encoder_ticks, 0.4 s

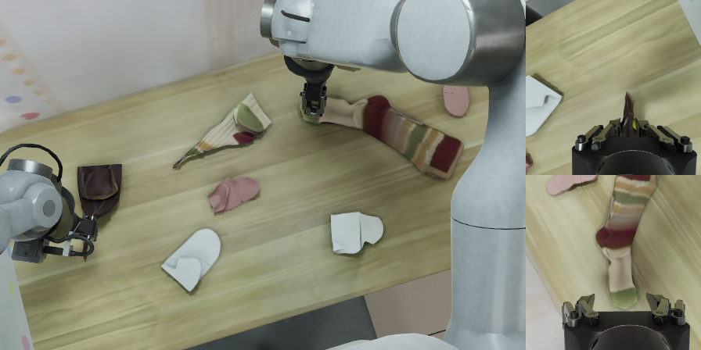R joints 54 78 -136 86 -76 37 17, 489 -232 107, -1 -17 -98, -87 49 -8, 77. L joints -49 -52 126 -105 48 -31 17, 363 236 70, -8 -5 -100, 40 91 -7, 23. Camera 143 -17 1210, 21 -6 -98, -28 -96 0
2660,2940,503,3029,1183,2475,2240,77,1491,1454,3478,848,2600,1694,2242,23

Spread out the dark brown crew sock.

2662,2951,491,3029,1193,2464,2243,78,1366,1403,3462,891,2523,1574,2195,0
